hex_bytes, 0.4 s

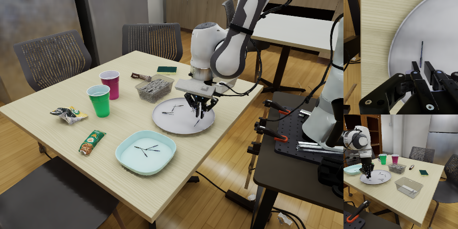R 110 538 763, 2 100 1, -89 1 46, 16. Camera 583, 0 58 82, 100 1 0

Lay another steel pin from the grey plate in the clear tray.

7FB8038817FA808807D33
